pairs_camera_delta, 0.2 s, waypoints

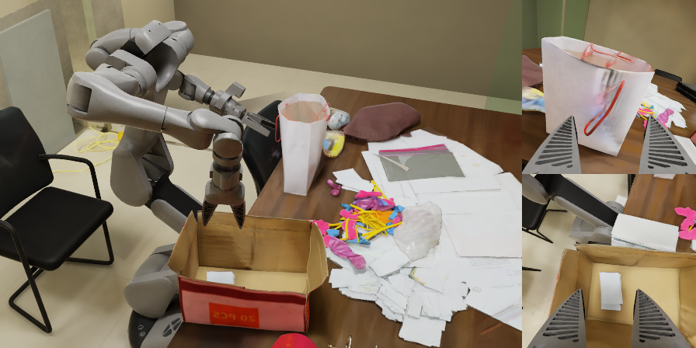R -105 135 1592, -9 67 73, 100 8 4, 88. L 34 -164 2099, 88 47 -5, -20 28 -94, 119. Camera 1265, 0 -83 -56

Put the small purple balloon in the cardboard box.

R: position x=+9 y=-12 z=+7 rotation rx=+1.3 ry=+1.1 rz=+0.2 grip=+1 | L: grip=-1
